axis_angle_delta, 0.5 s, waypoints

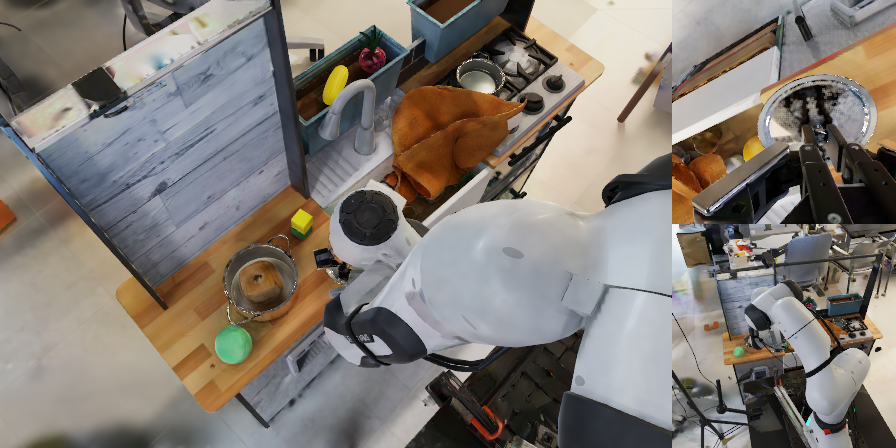R 610 85 58, 22 -16 -96, 48 88 -3, 16. Camera 345 360 944, 34 -30 -89, -67 -74 0

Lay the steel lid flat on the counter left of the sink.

position: 1.9 0.9 -3.0; rotation: 0.39 -0.91 0.12 2.2; gripper: 0.0
